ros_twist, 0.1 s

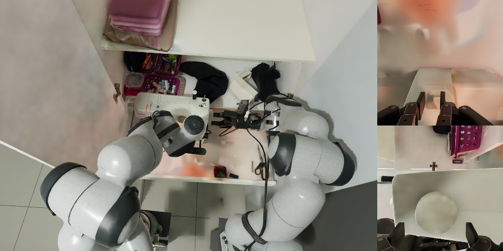R 504 -49 205, -3 100 0, 1 0 -100, 90. L 428 31 149, 27 -1 -96, 2 100 0, 26. Camera 7 35 1168, 42 2 -91, 9 -100 2

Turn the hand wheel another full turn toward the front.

right_twist: {linear: {x: -0.031, y: 0.002, z: -0.001}, angular: {x: 0.00, y: 0.00, z: 0.00}}
right_gripper: {position: 0.090}
left_twist: {linear: {x: -0.040, y: 0.000, z: 0.013}, angular: {x: -0.01, y: 0.03, z: -0.01}}
left_gripper: {position: 0.067}
